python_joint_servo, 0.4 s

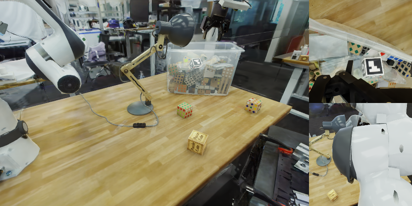R joints -33 22 -6 -90 12 113 -6, 555 -389 337, 11 10 -99, 61 78 15, 88. Camera 241 478 452, 56 -66 -50, -77 -63 -2
arm.servo_j([-0.572, 0.380, -0.109, -1.569, 0.214, 1.973, -0.110])
arm.gripper.move(0.088)

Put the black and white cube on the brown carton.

arm.servo_j([-0.589, 0.614, -0.105, -1.234, 0.229, 1.866, -0.091])
